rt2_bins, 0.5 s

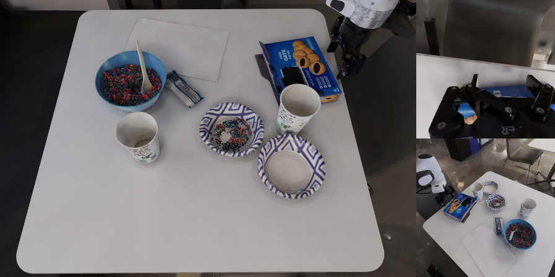R 560 178 22, -2 -1 -100, 100 -1 -2, 89. Camera 1069 -230 669, -45 5 -89, 12 99 0

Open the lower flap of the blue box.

0 130 107 128 128 128 128 0
